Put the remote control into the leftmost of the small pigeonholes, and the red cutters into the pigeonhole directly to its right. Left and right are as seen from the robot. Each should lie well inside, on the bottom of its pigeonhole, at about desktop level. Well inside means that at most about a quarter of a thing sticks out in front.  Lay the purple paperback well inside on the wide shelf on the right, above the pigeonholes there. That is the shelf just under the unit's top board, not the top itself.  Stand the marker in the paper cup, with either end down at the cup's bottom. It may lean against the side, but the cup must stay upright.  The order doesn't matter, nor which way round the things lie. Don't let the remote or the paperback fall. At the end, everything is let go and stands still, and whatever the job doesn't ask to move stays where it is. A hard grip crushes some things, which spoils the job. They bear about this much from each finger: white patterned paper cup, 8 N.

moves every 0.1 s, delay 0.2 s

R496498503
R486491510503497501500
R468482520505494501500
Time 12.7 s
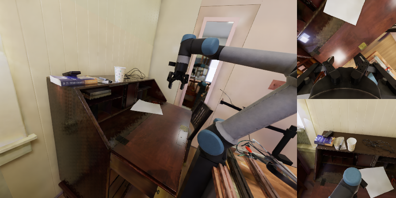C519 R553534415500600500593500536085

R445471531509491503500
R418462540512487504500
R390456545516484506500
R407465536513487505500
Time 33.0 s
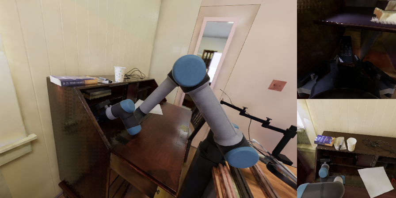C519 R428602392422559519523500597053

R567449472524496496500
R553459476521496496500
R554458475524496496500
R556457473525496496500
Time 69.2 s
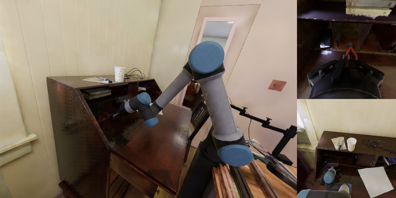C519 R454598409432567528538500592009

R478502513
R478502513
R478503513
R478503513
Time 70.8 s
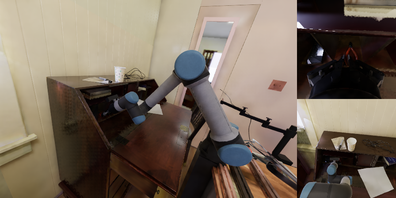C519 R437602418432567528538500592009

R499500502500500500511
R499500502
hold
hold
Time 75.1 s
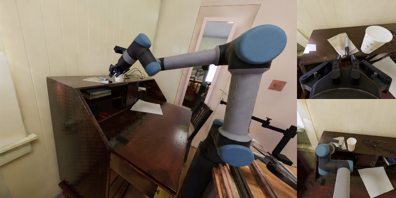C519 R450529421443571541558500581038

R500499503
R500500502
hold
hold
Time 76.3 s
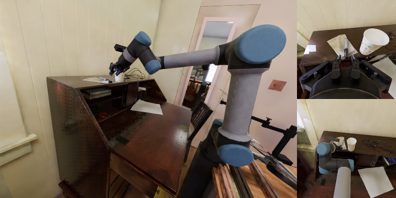C519 R449528423443571541558500581038

R485518510
R485519510
R485519511
R485520511
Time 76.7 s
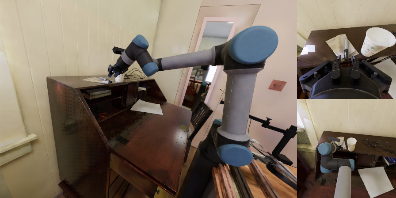C519 R446532425442571541557500582038

R485519510500499500500
R486517509
R488515508
R490513507
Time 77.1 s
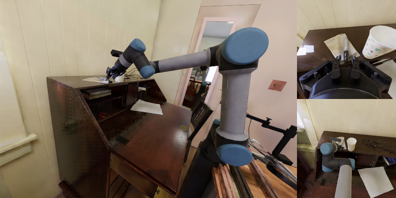C519 R443535427442571541557500582038

R491512506
R493509505
R495507503
R497505502499500500462
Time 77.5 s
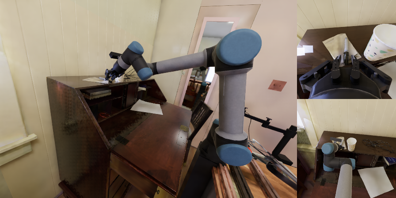C519 R441538429442570540557500582038

R498504501499500500462
R498503501499500500462
R499503501
R499503501500500500478
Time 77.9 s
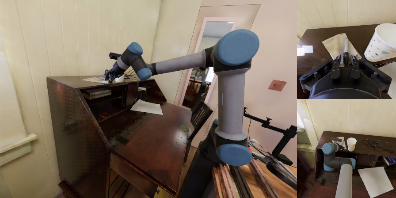C519 R440539429442571540557500582029

R499503500500500500483
R500502500500500500483
R500501500500500500483
hold
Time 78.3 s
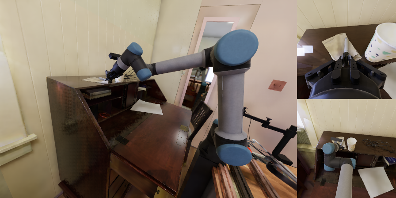C519 R440539429441571540556500583017

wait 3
R501480501505495495490
R501460502510490491490
R502442506515485487490
R504427510518481485490
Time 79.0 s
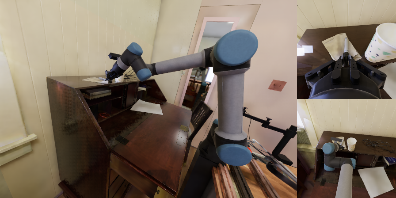C519 R440538430442571540555498583017

R506421514520479484490
R508419518521478484490
R512420523521478484490
R514422527521478484490
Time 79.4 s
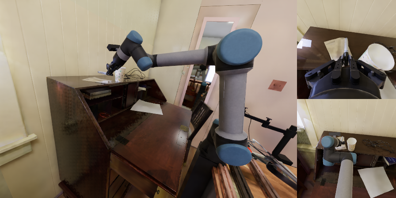C519 R440525432445573541542481589017

R517424530521478484490
R519426533522478484490
R522428535522478484490
R524429537522478484490
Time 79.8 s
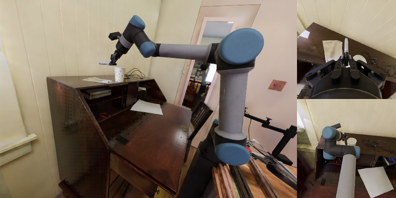C519 R442509438448573544521462590017

R526431538522478484490
R528432539522478484490
R523447530528467477490
R517461520534456470490
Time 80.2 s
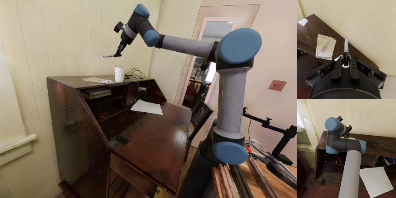C519 R447494447450573547499445584017

R511474511540446463490
R507483504544439458490
R505488501547435456490
R504490500548432454490
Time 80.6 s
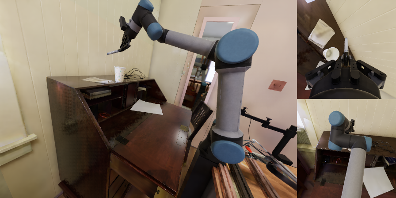C519 R451485453451572549460431561017

R503491499549430453490
R503492499551428451490
R503492499552426450490
R502492499553424449490
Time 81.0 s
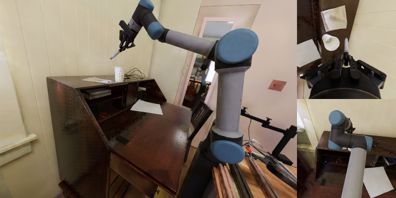C519 R452484453451572549419441506017

R502492499543438459490
R502492499533453469490
R502492499524467478490
R503492499514481488490
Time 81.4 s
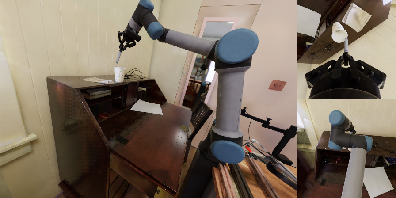C519 R452484453451572549417479449017

R503492499508490494490
R502492499504495498490
R502492499502498500490
R502492499
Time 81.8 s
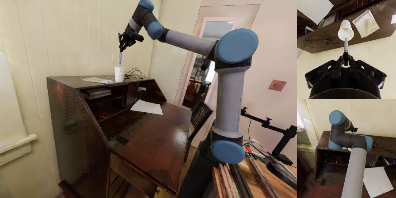C519 R452484454451572549428499430017

R502494499
R501495499
R501497499
R500499500
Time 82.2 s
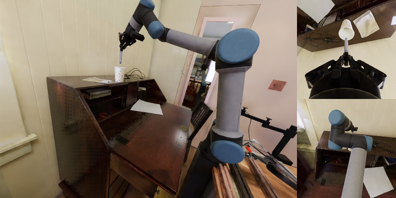C519 R452482453450571550430501429017

hold
hold
R499502500
R499502500
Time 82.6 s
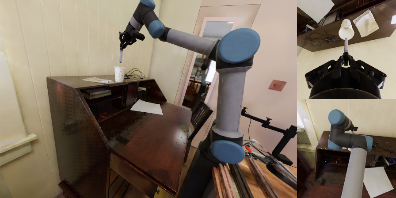C519 R453482453450571550429500429017

R499502500
R499502500
R499502500
R499502500
R499502500
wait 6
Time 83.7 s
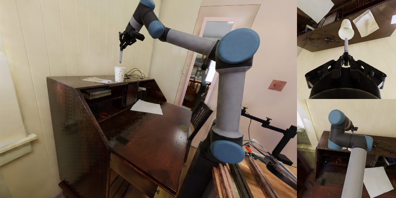C519 R452482453450571550429500430017

hold
R500506500499500499490
R500512501499500498490
R499518501498500497490
R499523501497500496490
R499525502496500496490
R499527502496500495490
R499524502496500496490
